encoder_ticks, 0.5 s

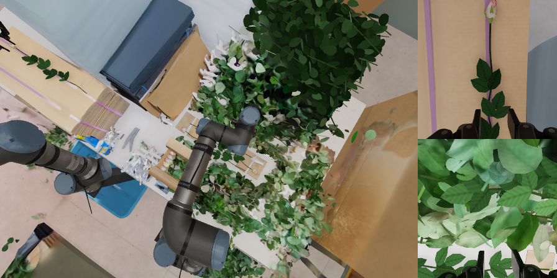R joints -78 -123 -71 -75 86 5, 735 -303 167, 4 -6 -100, 12 -99 7, 34. L joints -32 -108 -54 -107 91 -32, 435 748 433, 0 3 -100, 100 -2 0, 34. Camera 485 -245 1186, 10 6 -99, 54 -84 0
1159,648,1241,1199,3027,2105,34,1679,823,1433,830,3080,1685,34

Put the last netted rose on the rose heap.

1161,696,1137,1223,3036,2701,34,1679,823,1433,830,3080,1685,34
